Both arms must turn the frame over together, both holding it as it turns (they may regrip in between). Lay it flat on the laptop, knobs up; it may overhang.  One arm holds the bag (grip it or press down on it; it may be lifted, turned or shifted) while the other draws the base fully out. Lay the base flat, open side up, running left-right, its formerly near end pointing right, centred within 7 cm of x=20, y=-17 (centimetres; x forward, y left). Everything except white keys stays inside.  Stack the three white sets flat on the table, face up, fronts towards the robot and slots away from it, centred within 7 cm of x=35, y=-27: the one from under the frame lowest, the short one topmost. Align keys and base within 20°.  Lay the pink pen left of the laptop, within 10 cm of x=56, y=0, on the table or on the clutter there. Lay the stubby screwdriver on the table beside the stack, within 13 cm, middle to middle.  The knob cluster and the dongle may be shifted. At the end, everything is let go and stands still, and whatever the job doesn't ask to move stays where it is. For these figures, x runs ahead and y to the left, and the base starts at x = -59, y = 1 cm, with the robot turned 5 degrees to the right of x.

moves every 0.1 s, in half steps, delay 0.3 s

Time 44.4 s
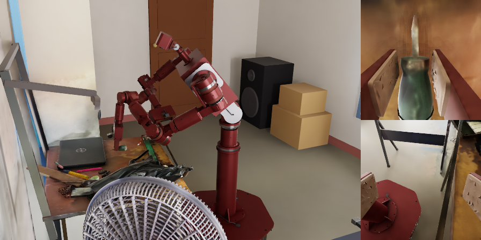C520 R484693735547556431415506447074e448668854 L410710708486599497480500598027e466668664 E500563

L500508500
L500506500
L500506500
L500506500
L500504500
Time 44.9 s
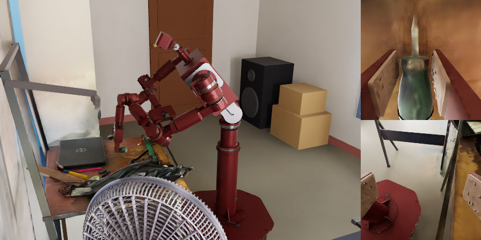C520 R484693735547556431415506447074e448668854 L410713708487599497480500598027e466668662 E500563

L500504500e495494487
L500504500e495492487
L498504498
L498504500
L500504502
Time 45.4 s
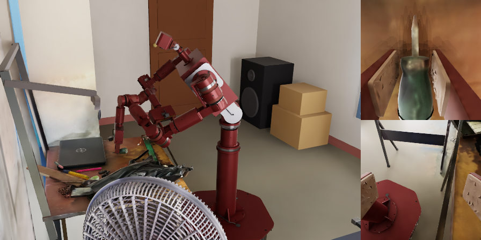C520 R484693735547556431415506447074e448668854 L411715708487599497480501598027e466667661 E500563

L500506500
L500506500
hold
Le497494490
Le495494489
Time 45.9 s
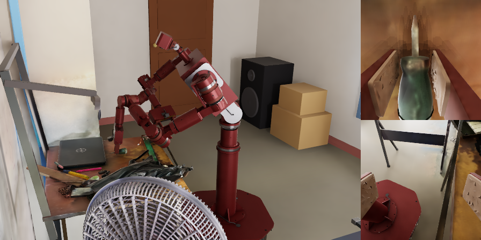C520 R484693735547556431415506447074e448668854 L410715708486599497480500598027e466667661 E500563

hold
hold
L500500500502500500514
L500500500500500500514
L500488500500500500505
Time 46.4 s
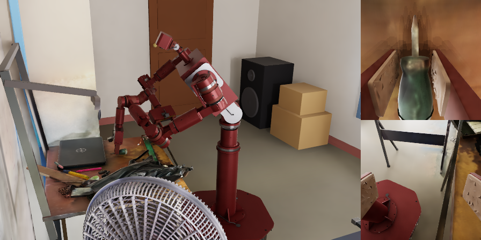C520 R484693735547556431415506447074e448668854 L410716708487599497480501598027e465666660 E500563

L500476500
L500474500
L500472500
L500472500
L500474500
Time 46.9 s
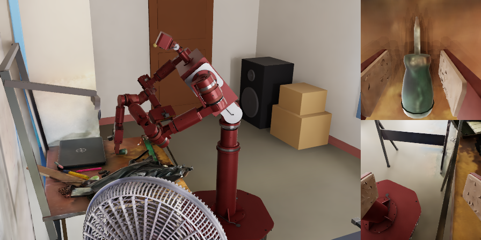C520 R484693735547556431415506447074e448668854 L410713707487599497480500598040e465665659 E500563

L500484500e491484493
L500496500e493488491
hold
hold
hold
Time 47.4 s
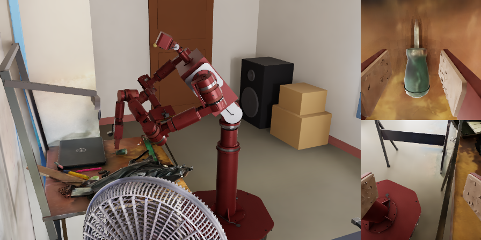C520 R484693735547556431415506447074e448668854 L411708708487599497480500598040e463662659 E500563

L496498498502500500500e499498492
L485496488510500503500e499496470
L472492477520498506500e504494440
L463484468529498509500e508492414
L458470458535498513500e516486395
L455452447538494518500e526480380
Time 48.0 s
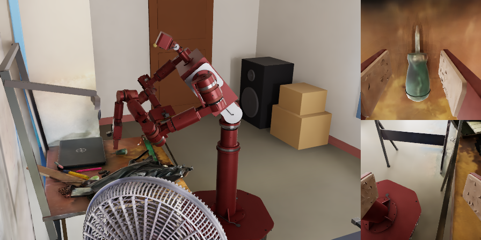C520 R484693735547556431415506447074e448668855 L408707706485599502480495598040e463661653 E500563

L455434441542492520500e536474373
L462416436544494524500e551468370
L470398431542492526500e562466375
L481388430540490528500e569462386
L490386433536490528500e574462399
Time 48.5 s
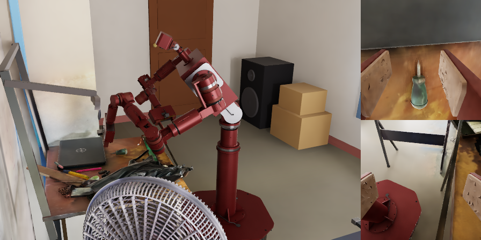C520 R484693735547556431415506447074e448668855 L397695695470589536480458589040e469656626 E500563

L498392436532492525500e572464416
L503406446526492521500e564470436
L506428460519492516500e549478454
L504458476509496511500e529486475
L503486490e511494491
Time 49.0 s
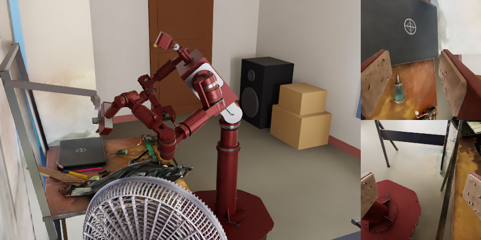C520 R484693735547556431415506447074e448668855 L394666679448562558489427568040e486647600 E500563

hold
hold
hold
hold
R460512478498512502500e503504494
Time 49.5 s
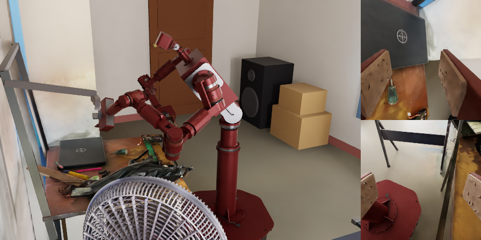C520 R485693735547556431415506447074e448668854 L395659674442555560491423563040e492645594 E500563

R374536433497536508500e504506478
R315556416499550510500e504506464
R349546441499540508500e503504470
R436520478500516504500e501502486
R490502497
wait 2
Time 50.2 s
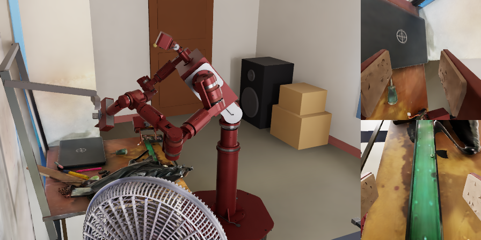C520 R453703721521558421403500474074e448669849 L395659674442555560492423563040e492645594 E500563

hold
R500510500500500500480
R500518500500500500480
R500520500500500500492
R500518500
R502518500
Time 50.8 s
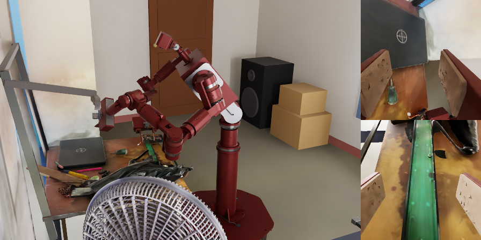C520 R453704721521557421403500474059e449669849 L395659674442555560492423563040e492645594 E500563

R502516500
R500512500
R500510500
R500510500
R500510500
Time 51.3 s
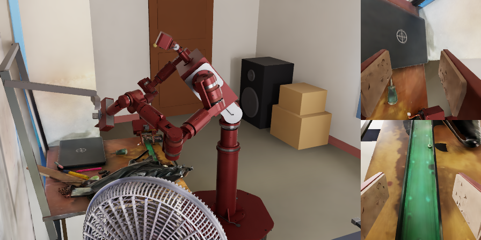C520 R453708721521557421403500475055e451671849 L395659674442555560492423563040e492645594 E500563

R500510500
R500510500
R500508500
R500506500
R500506500
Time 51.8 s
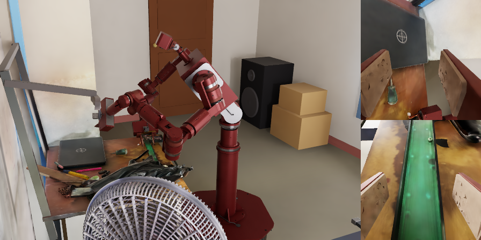C520 R453710721521557421403500475055e452672849 L395659674442555560492423563040e492645594 E500563

R500506500
R500506500
R500506500
R502504500
R500504500
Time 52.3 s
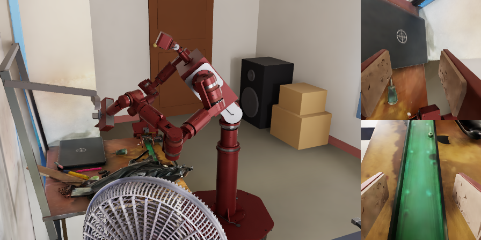C520 R453712721521557421403500475055e452673849 L395659674442555560492423563040e492645594 E500563

R500506500
R500506500
R500506500
R500506500
R500504500
